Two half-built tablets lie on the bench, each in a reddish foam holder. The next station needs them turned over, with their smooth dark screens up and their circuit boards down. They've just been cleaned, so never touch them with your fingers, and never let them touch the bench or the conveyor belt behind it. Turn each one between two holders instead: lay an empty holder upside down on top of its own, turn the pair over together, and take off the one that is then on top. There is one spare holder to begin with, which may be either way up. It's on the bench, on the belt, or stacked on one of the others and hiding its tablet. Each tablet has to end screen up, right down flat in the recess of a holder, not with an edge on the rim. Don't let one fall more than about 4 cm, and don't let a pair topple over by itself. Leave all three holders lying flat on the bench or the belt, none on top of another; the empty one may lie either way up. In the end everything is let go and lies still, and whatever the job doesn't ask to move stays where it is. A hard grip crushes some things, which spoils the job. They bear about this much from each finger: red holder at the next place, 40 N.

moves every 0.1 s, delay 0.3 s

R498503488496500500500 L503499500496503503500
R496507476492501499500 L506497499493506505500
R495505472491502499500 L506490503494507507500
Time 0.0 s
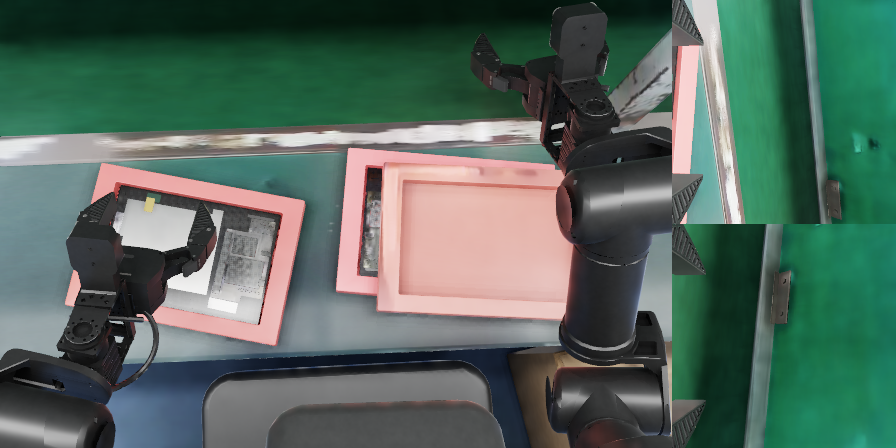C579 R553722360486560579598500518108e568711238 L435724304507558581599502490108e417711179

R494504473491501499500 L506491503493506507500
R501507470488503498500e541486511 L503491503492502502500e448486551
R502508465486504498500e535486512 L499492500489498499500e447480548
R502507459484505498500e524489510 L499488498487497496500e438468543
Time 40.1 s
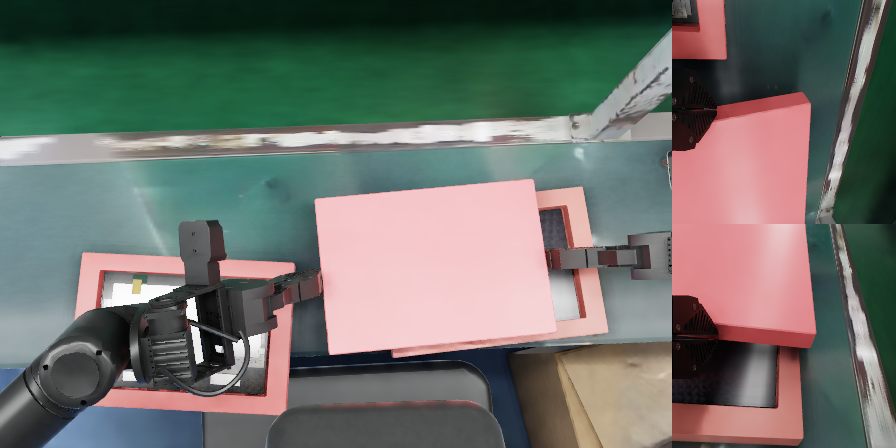C579 R559741283435576507576563517004e629628229 L480739278556577531582444488001e380689201

R462495491500501503500 L471498495
R462494491 L471498495500502500500
R450494487500501503500 L459498492
R439494482500502503500 L448497490500502499500
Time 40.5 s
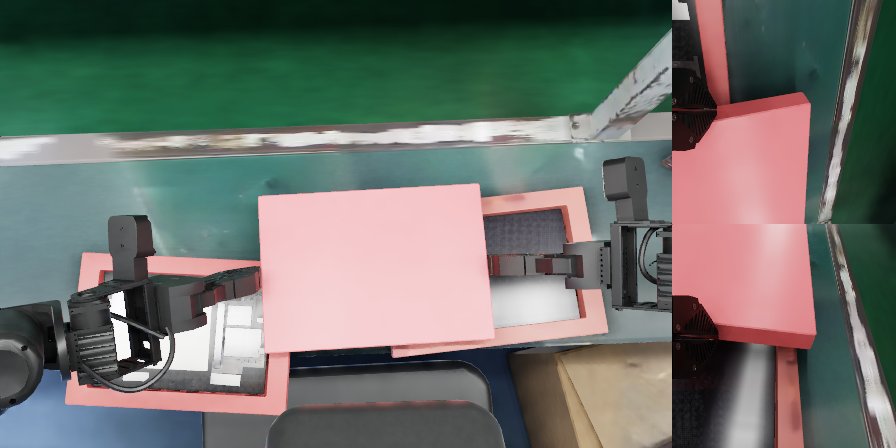C579 R541740280435575509576563516003e630639227 L462739277557577529582445487001e372675194

R432493477499502504500 L441499488499502500500
R432493477500502504500 L441499487499502500500
R433494475500502504500 L443500484500502500500
R434495472500502504500 L444500483500502499500
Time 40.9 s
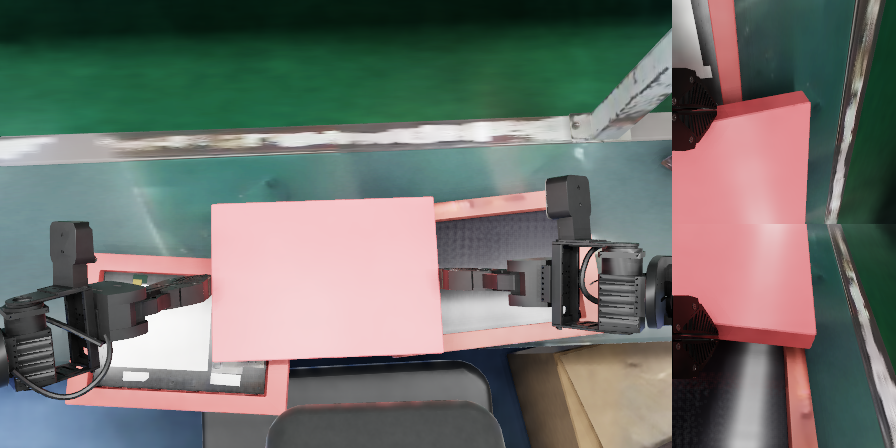C579 R525741276436576511577563514003e629655225 L446738274558577527582445483001e373673185

R435496470500502504500 L445499481500502499500
R436496468499502503500 L446500480500502500500
R439498469499502503500 L449502479499502500500
R441499471499502503500 L451504480499502500500
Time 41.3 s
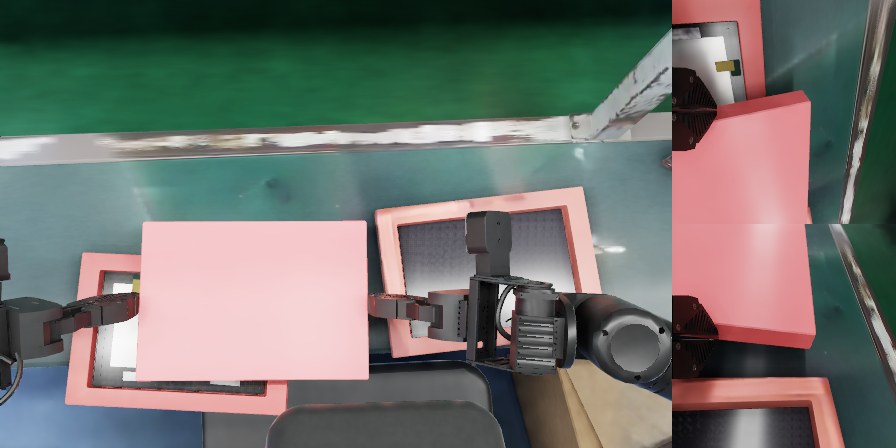C579 R498741265436575515576563511003e616686220 L419739267559577525581445480002e376670176

R462505480498501502500 L472508486
R481509488498500502500e484512488 L491513493
R494507497e495504491 L504507498
R496501497 L505502498
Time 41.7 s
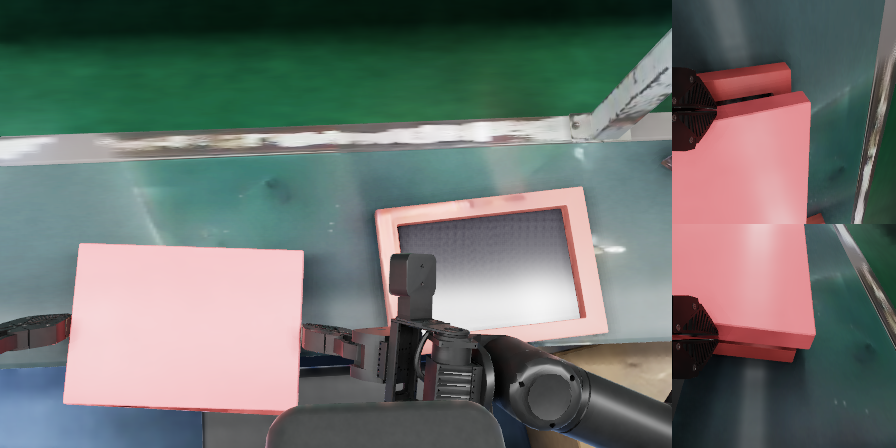C579 R478742255435574516576565508003e600702216 L399741260558578524582446479002e376664172

R497498499 L506498499
R497498499 L506498499
R497498500 L506498499
R497497500 L506498499
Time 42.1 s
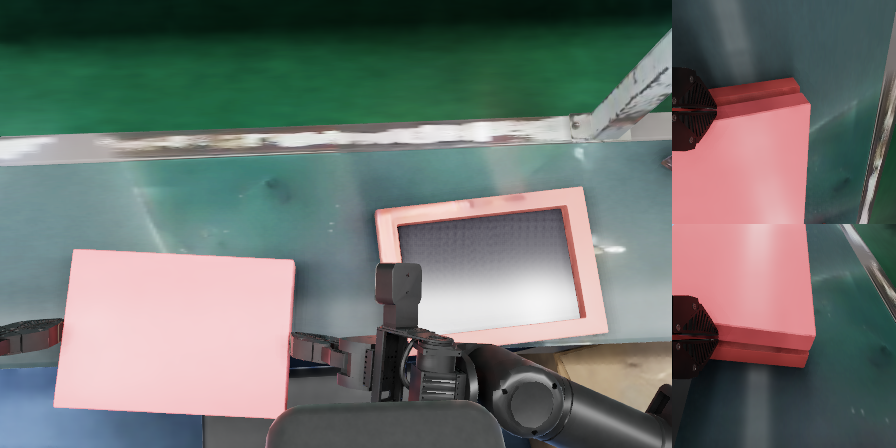C579 R477744255436575516576564508003e597705214 L398743260558578523581446479002e376664172

R497497499 L506498499
R497497499 L506498500
R497503498 L506504499
R497509497 L506510498
R497509497 L506509497
R497505497 L506505499
R499500498 L503501500
R500499497 L500499499
R507498497 L493498499
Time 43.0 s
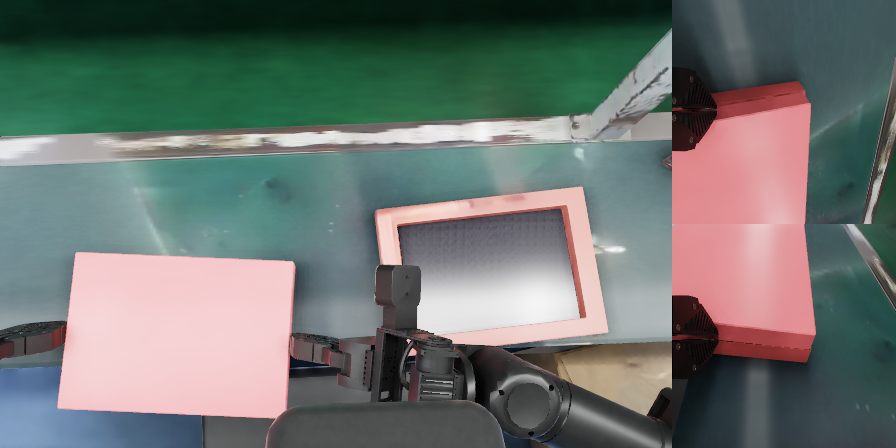C579 R477747255435575516576564508003e598704213 L398747259558578523581446479002e376664172

R514498499 L487499500
R524482501 L486476500501499500500
R528464501 L491452498501497499500
R529455502 L509459488505487493505
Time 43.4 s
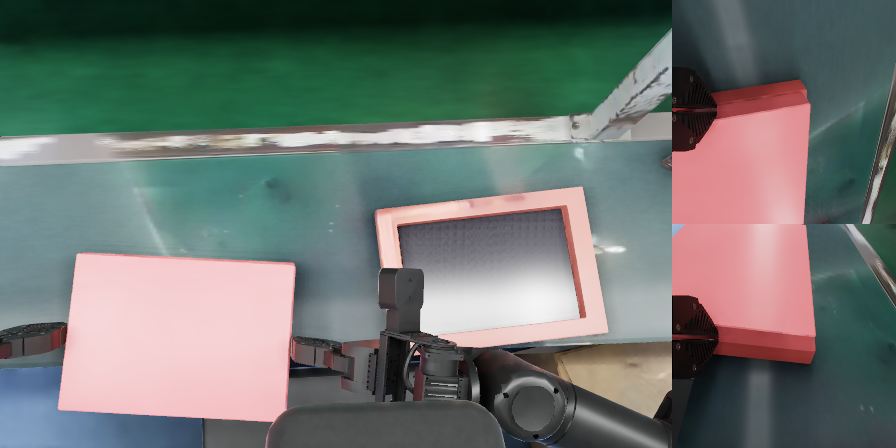C579 R479747253434574515575566508004e601702213 L396746259560577523580444478003e376663171

R530455502 L526478476508477487505
R519474502 L535496467508473483506e578530433
R507492503e505495496 L539501470509473483500e588524443
R502501501e499502494 L541503471509473483506
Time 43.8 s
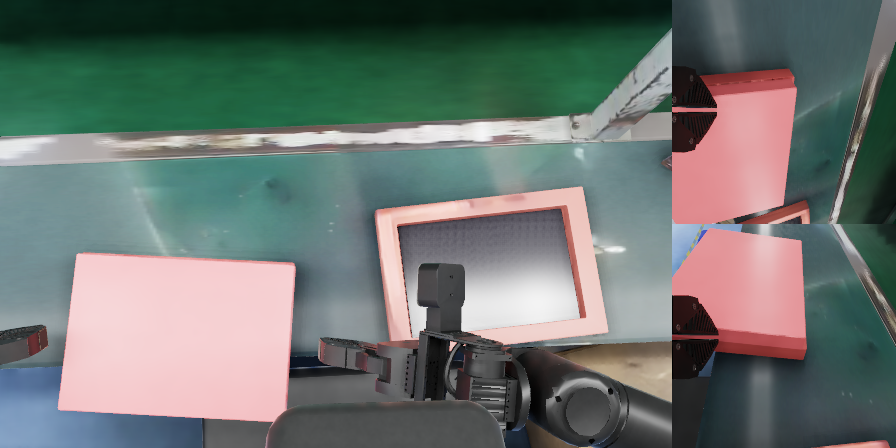C579 R490730253434573515575566507004e610694214 L399732253563568538576436490005e387664160

L540504469509473483500
L540504468508473483506
L540504467508472482505e537432478
L540509462506473482507e513433487
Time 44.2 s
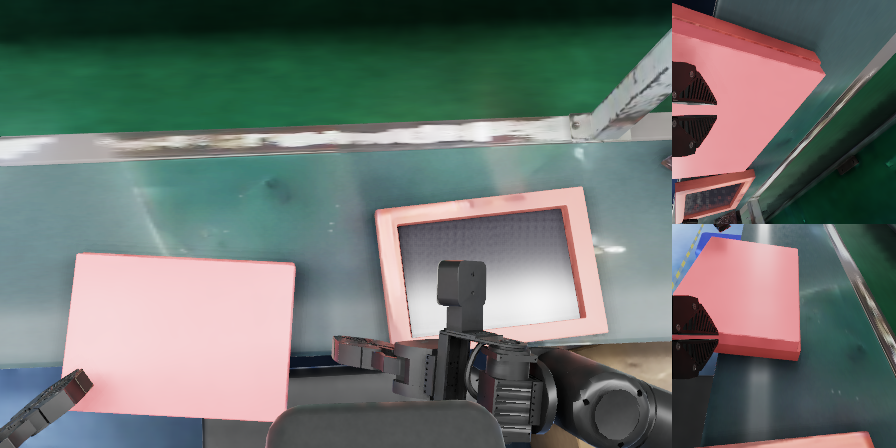C579 R492728253434574516575566508004e613691214 L415733241555546570558419507011e418666139

L542513457505472480505e510456494
L539521465507474478505
L531528476509476479500
L518540493512480481500e506555509
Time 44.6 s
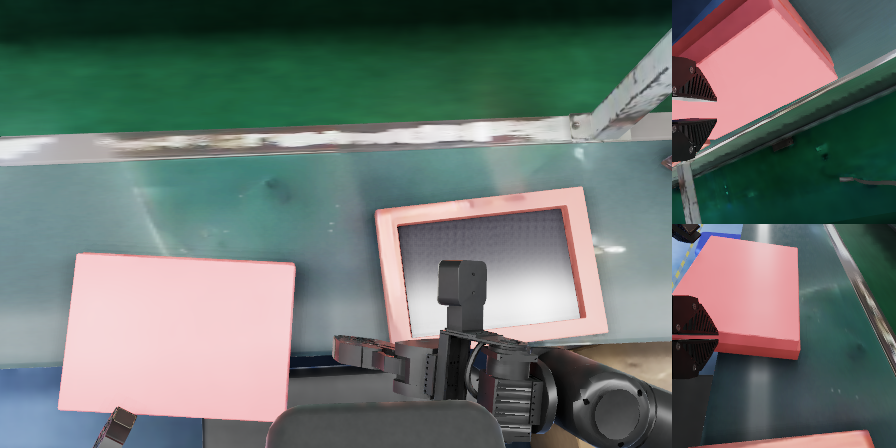C579 R492728253434574516575565508004e613691214 L429734229531523592532406512018e435654132

L509548502513485483500e501570517
L504532506507493491500
Re498502495 L503513503501498498500
Re498502495 L499502499
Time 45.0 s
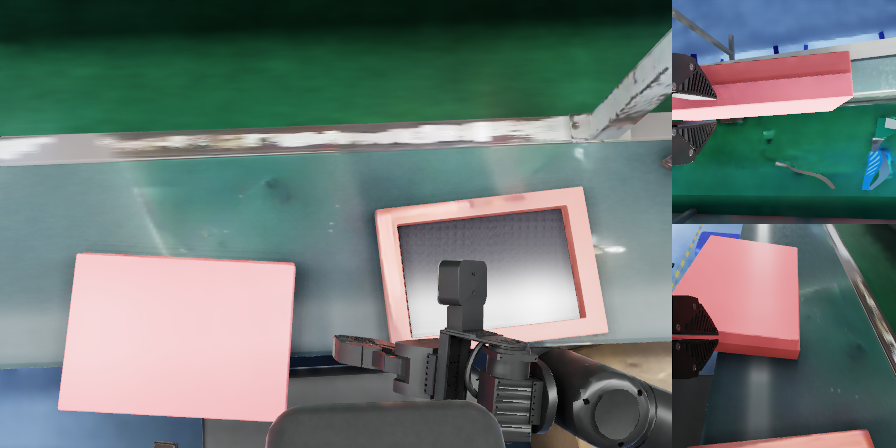C579 R492728253434574516575565508004e613691214 L436745223508504600505400504021e439661133

hold
hold
hold
L500501511
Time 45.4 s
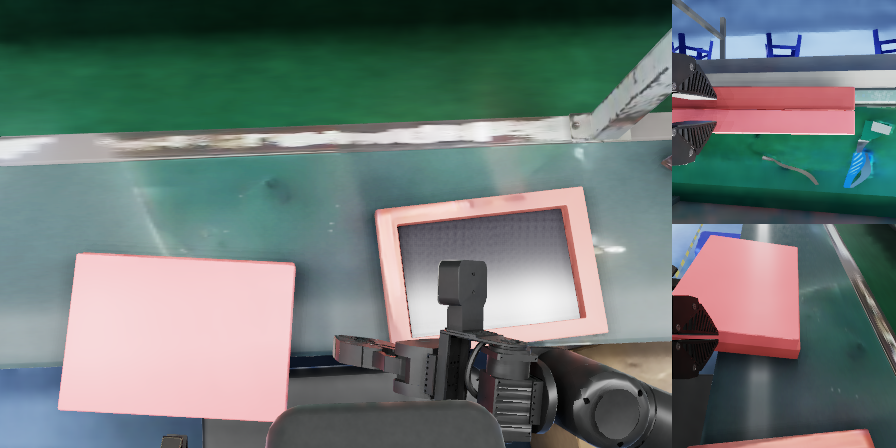C579 R492728253434574516575565508004e613692213 L437750224504500600500400500021e440671136

L501502522
L502499524e486508504
L502498520e481507503
L503498511
L502498505
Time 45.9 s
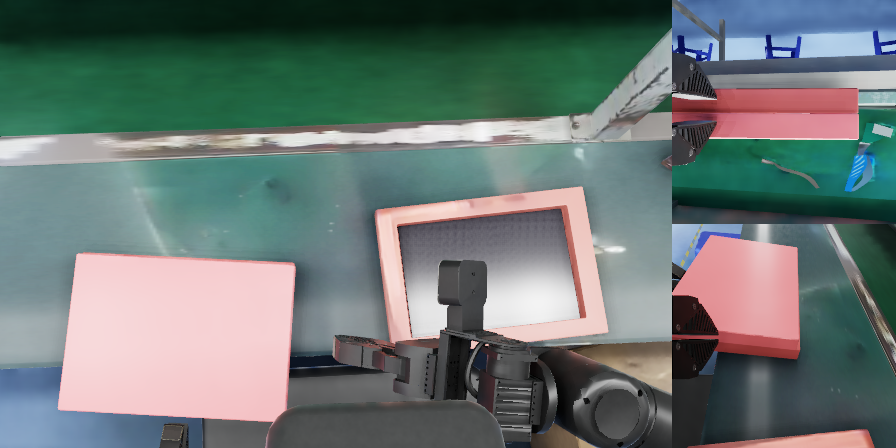C579 R492728253434574516575565508004e613692213 L436751230503500600501400500021e439673137

L501499499500500500523
L500499496500500500523
L500499500500500500540e484501502
L500500504500500500535e479503503
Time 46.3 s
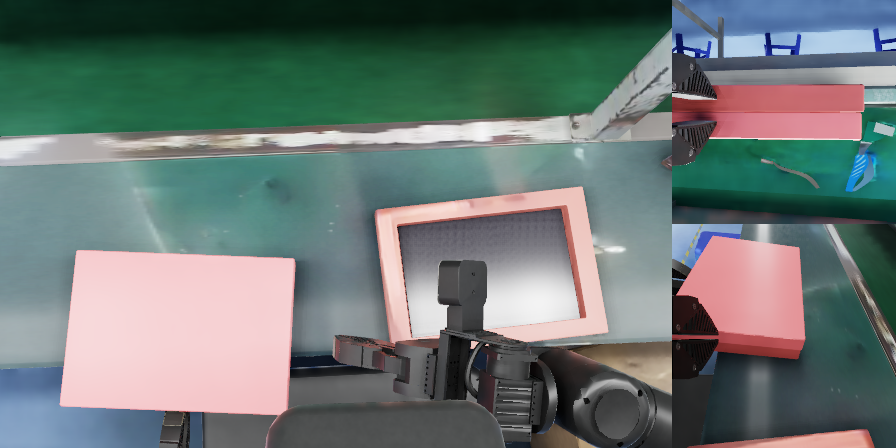C579 R492728253434574516575565508004e613692213 L437751232504500600500400500026e434674138

L504500518500502499525
L503499530500501499512
L501497536
L500497536e484516511
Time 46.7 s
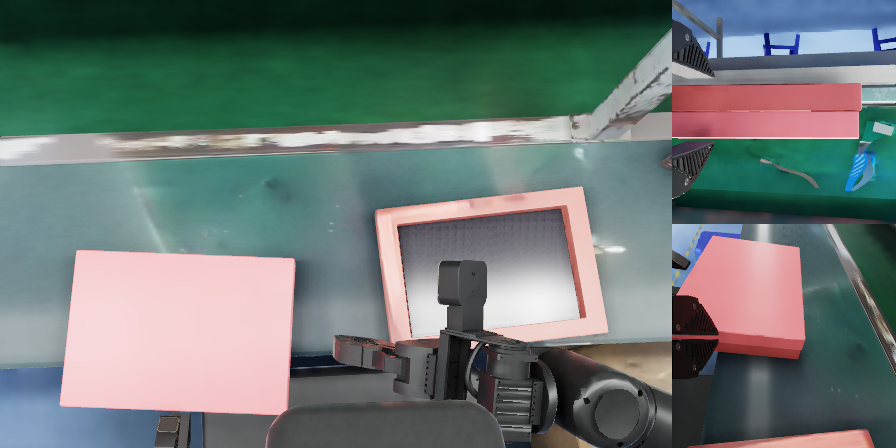C579 R492728253434574516575565508004e613692213 L437751233504501600500400501065e430675139

L500497521502500500464e483511509
L503497508502501500464
L502500500500500499472
L500499500500500500488
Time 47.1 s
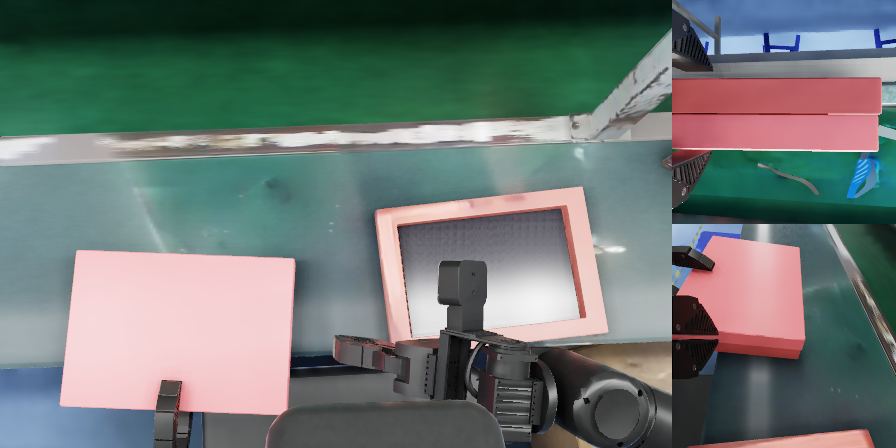C579 R492728253434574516575565508004e613692213 L437751246504500600500400500069e427679141

L500499500500500500486
L500499500500500500487
L500499500500500500487
hold
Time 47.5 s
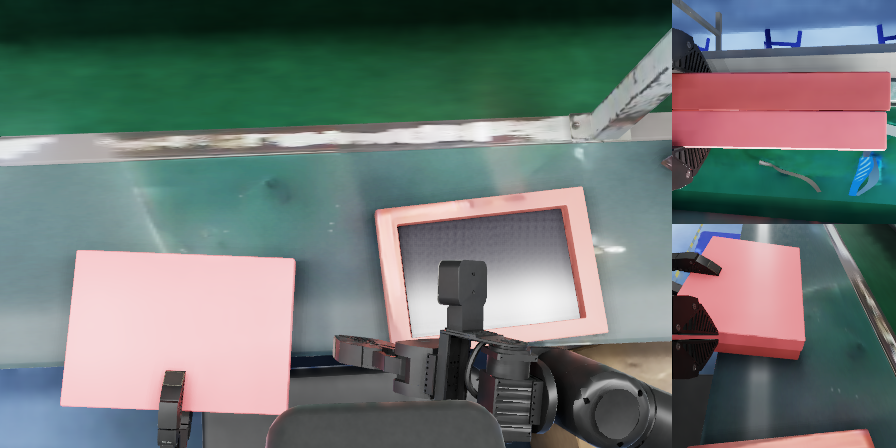C579 R492728253434574516575565508004e613692213 L437751247504500600500400500051e425679141

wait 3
L500487501500500502490
L500474501500500505490
L500458507501500516490
L499451513502500526490e493479493
L497450515503500530490e491483495
L500454513502501530490
L499459510502500530490
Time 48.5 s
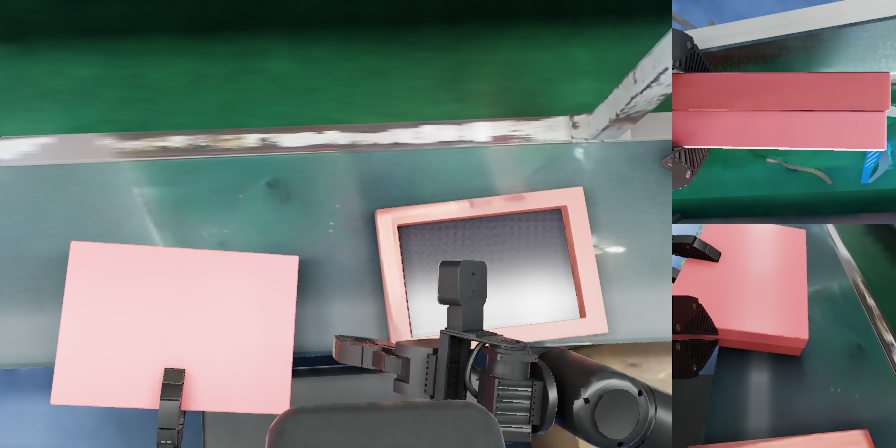C579 R492728253434574516575565508004e613692213 L437737249504501600523403500051e425672138

L497462508502499531490
L497466507502499531490e493489498
L496468507502500531490e488489499
L499472506502501531490
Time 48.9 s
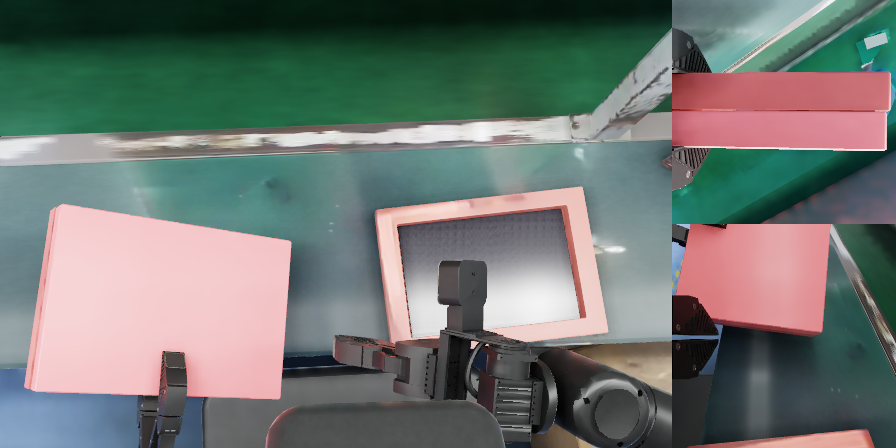C579 R492728253434574516575565508004e613692213 L439723253506501600558419498051e424667136

L497476505501500531490
L495481504501499531490e502489497
L496485504501499531490e498490498
L497489503502500531490
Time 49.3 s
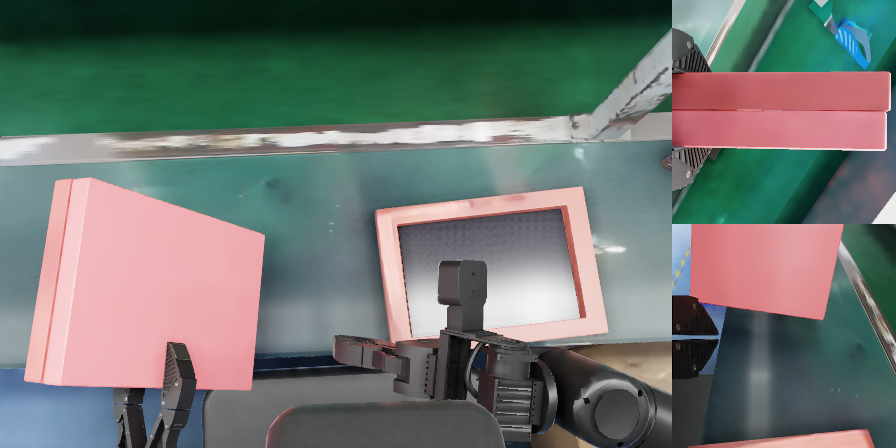C579 R492728253434574516575565508004e613692213 L439711256506502600591458496051e425661135

L496493502502499531490
L495500501501499532490e508495498
L495503500501499532490e502496499
L497507499501500531490
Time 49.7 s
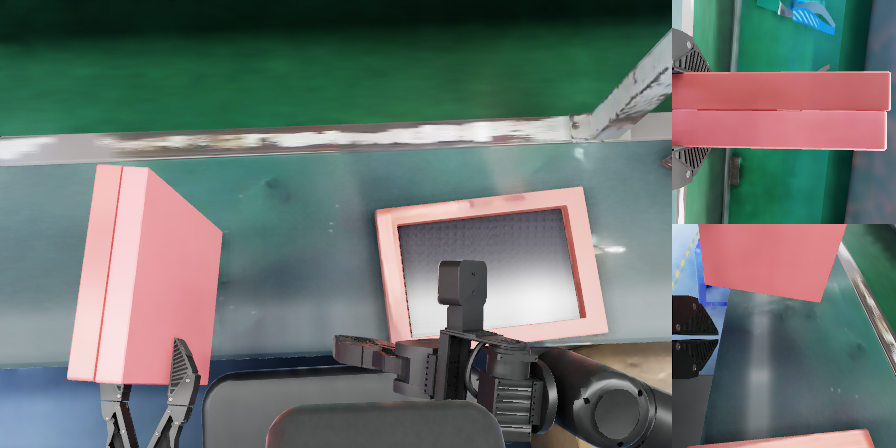C579 R492728253434574516575565508004e613692213 L439707257505503600600496495051e428658134

L496511499501498531490
L495516499502498531490e509505500
L494519498502498530490e499505501
L497522497501499531490
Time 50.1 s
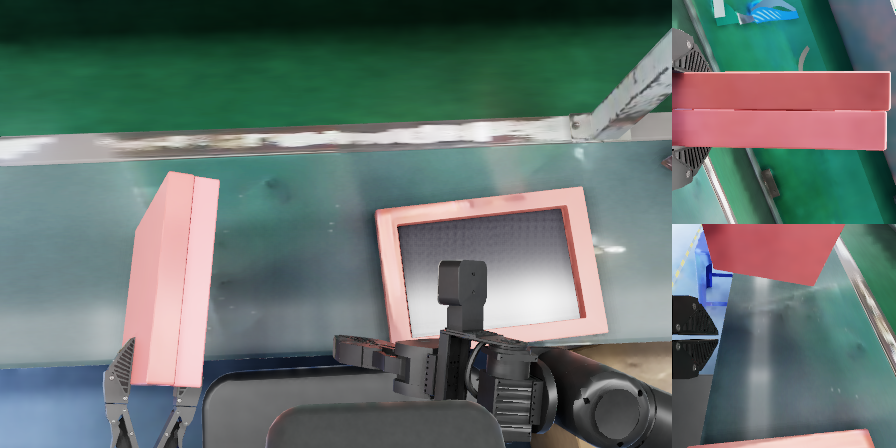C579 R492728253434574516575565508004e613692213 L440712256504505600588547494051e433657133

L497523496502498531490
L495520494502498530490e500502500
L497518493502498530490e496499500
L500515490502499530490
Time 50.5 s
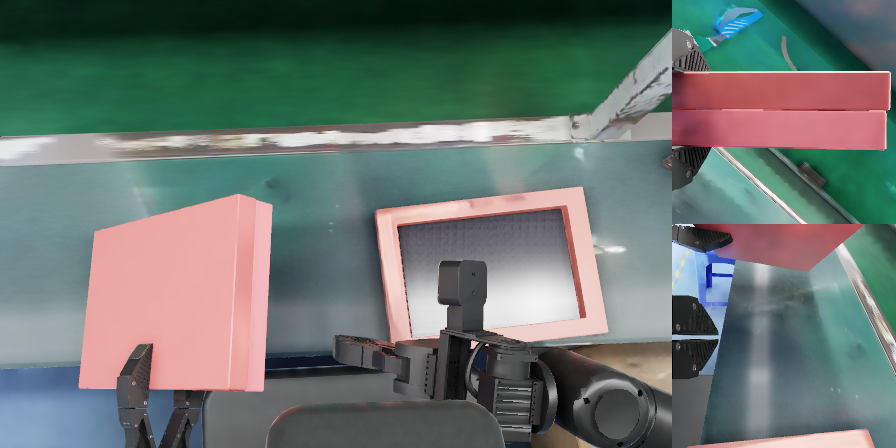C579 R492728253434574516575565508004e613692213 L439722254501504600557582496051e437659133

L501514489502499529490
L499512489502498523490e498499500
L500510491501499517490e494500500
L501502496501500509490
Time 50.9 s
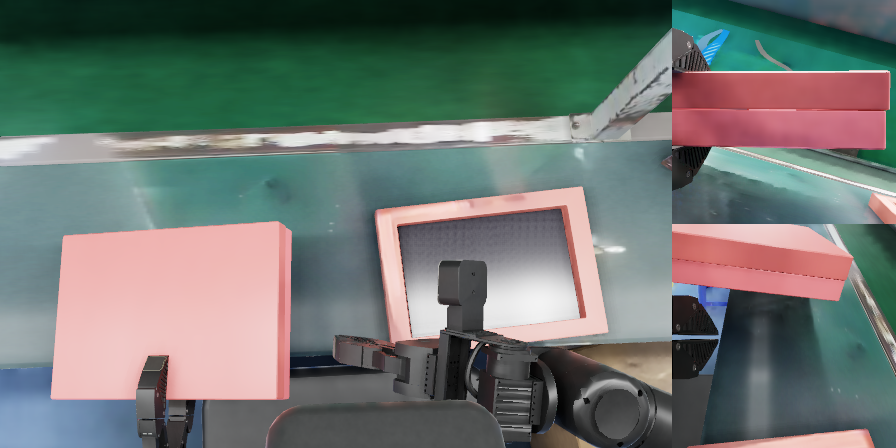C579 R492728253434574516575565508004e613692213 L439729250499501600515599499050e438659133

hold
L499498501
L499497501
L499497501
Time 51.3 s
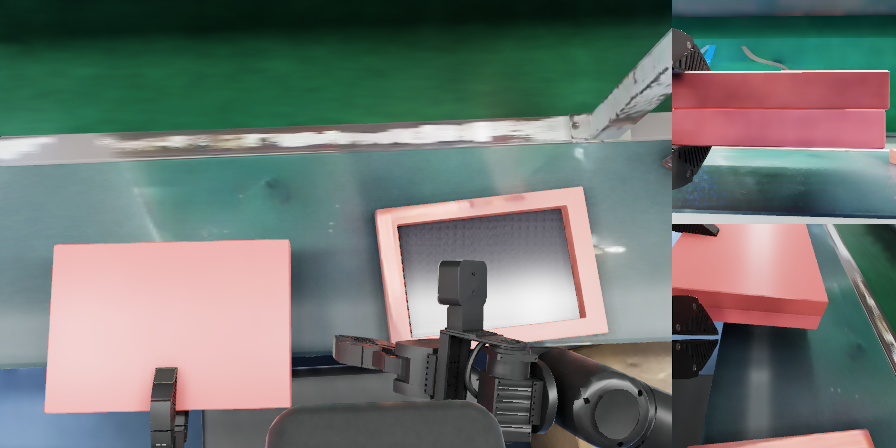C579 R492728253434574516575565508004e613692213 L439732248498501600500600499050e438659133

L499498501
hold
hold
hold
hold
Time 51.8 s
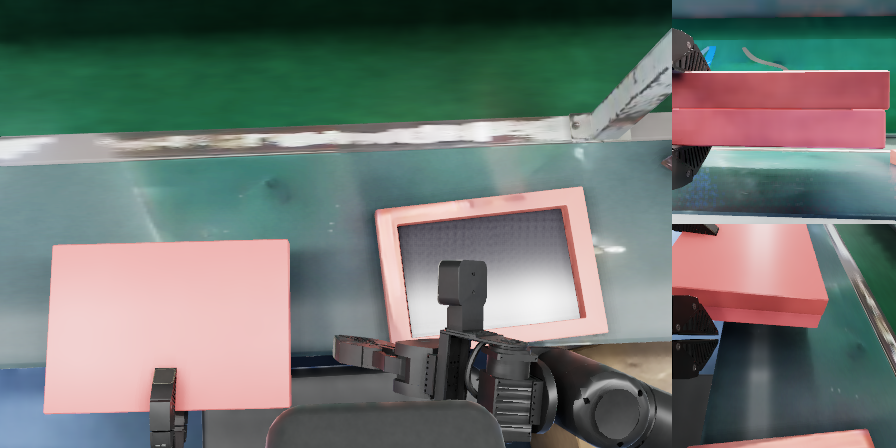C579 R492728253434574516575565508004e613692213 L439732248498500600500600500050e437661133

L500517500
L500535500
L500546500e478537512
L500546501e472537515
L504531500
L504517500
L501506500500500500520e487505504
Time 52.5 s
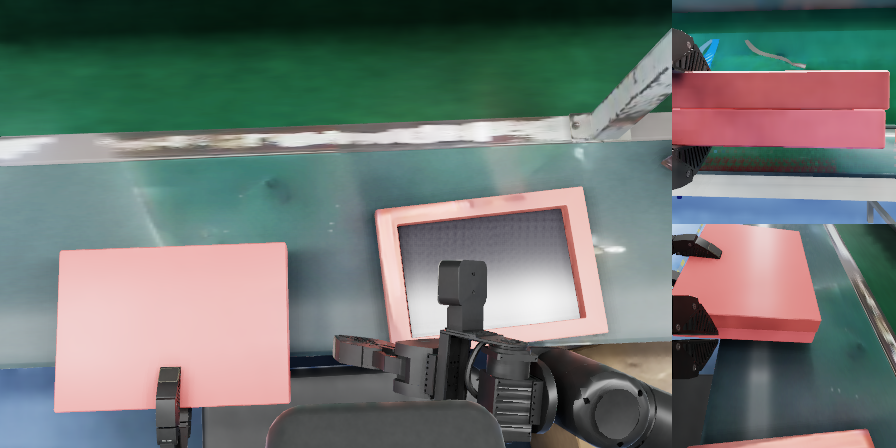C579 R492728253434574516575565508004e613692213 L438747248498500600500600500050e433670136

L500503499500500500520e487502503
L502502499500501500515
L501504498499500500506
L501504498
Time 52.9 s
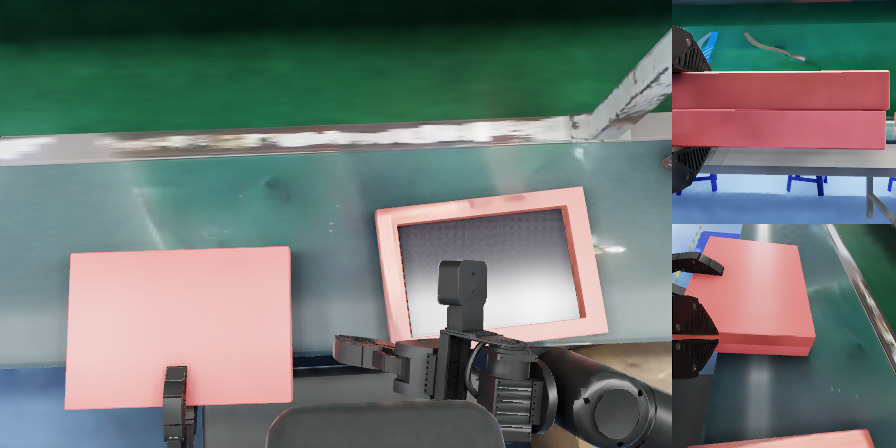C579 R492728253434574516575565508004e613692213 L438750249498498600500600502064e429675139

L501504497
L500504498
L500503498
L501501476
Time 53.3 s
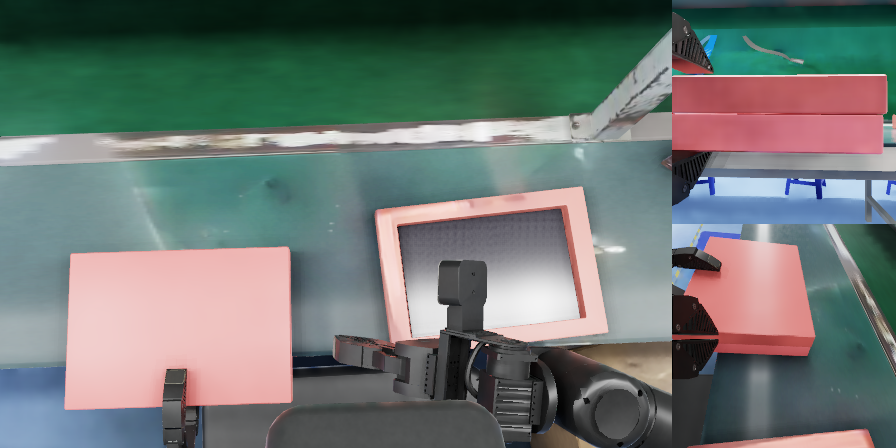C579 R492728253434574516575565508004e613692213 L439750249498498600500600502069e428675139

L502500454
L502504456e483483496
L501504472e478491501
L505491490
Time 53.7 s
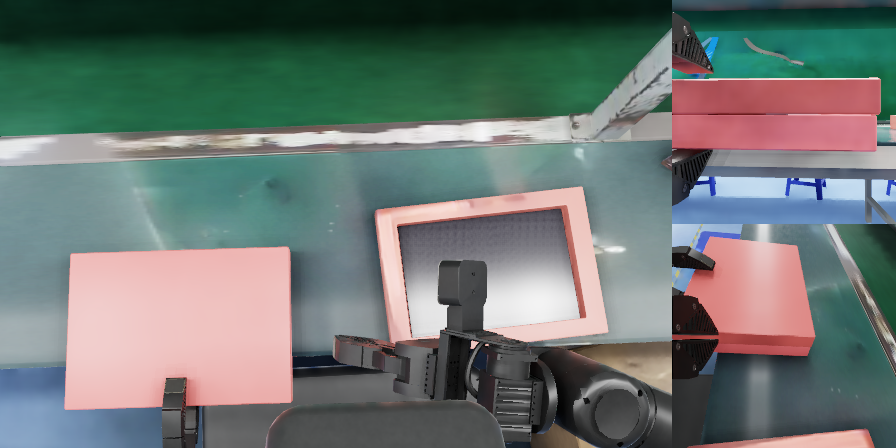C579 R492728253434574516575565508004e613692213 L439750240498498600500600502069e427672138

L505480499
L502483509
L500494514e486502504
L499497524e483511508
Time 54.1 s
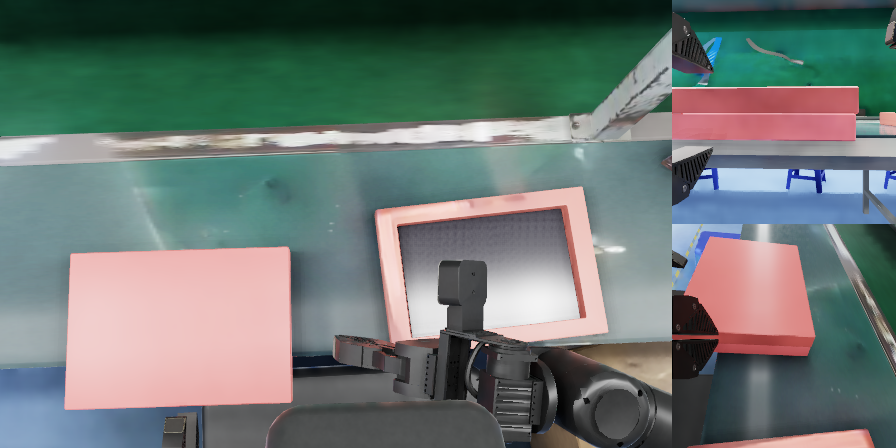C579 R492728253434574516575565508004e613692213 L440747233498500600500600500069e422668137

L501496533
L500494538
L498494538
L498495524
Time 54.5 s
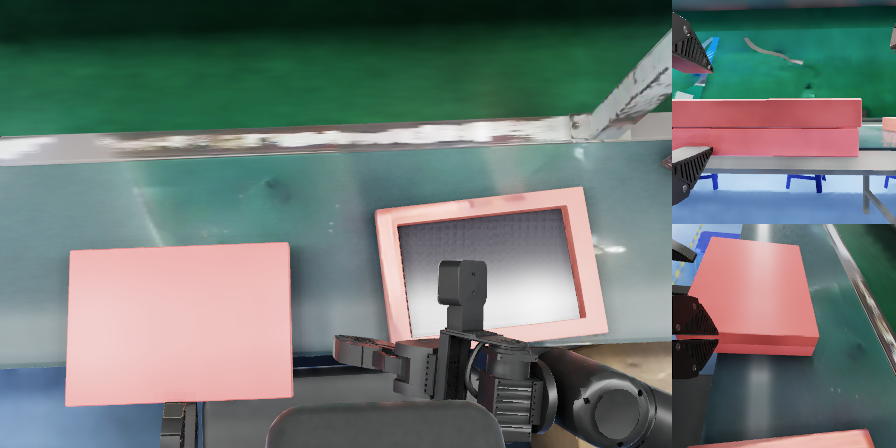C579 R492728253434574516575565508004e613692213 L440747239498501600500600499069e419667138

L500500500500500500500
L500500500
L500502497
hold
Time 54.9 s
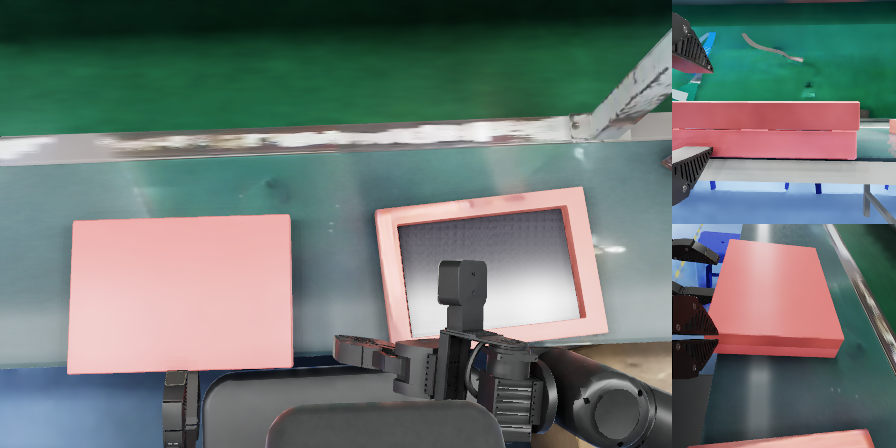C579 R492728253434574516575565508004e613692213 L440746248498501600500600499069e418671140

hold
L496498498
L492496496501499500500
L493496503
L497498512
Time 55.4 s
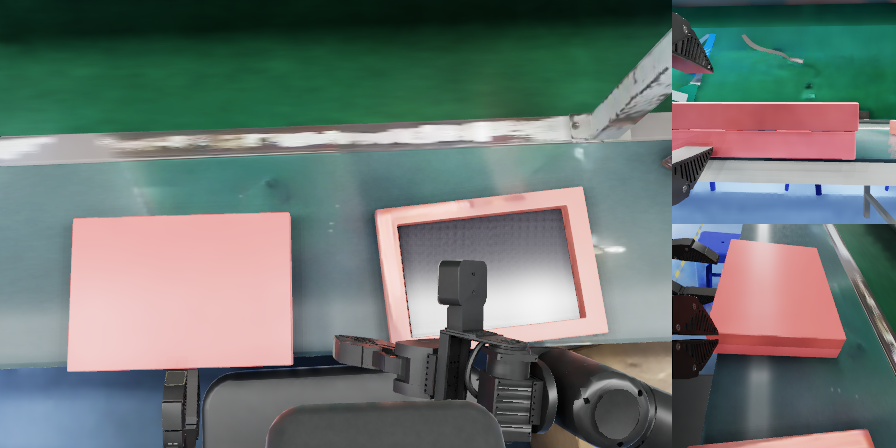C579 R492728253434574516575565508004e613692213 L439746248497501600500600499069e418671140

L499496513
L499494509e491502504
L499495505e492500503
L500496503
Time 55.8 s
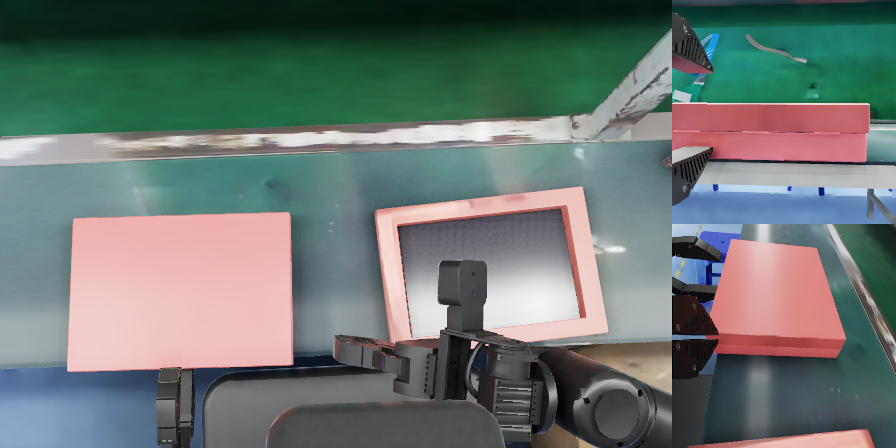C579 R492728253434574516575565508004e613692213 L438746250497501600500600499069e417671140

L500497502
L500497502
L500497502
L500498502
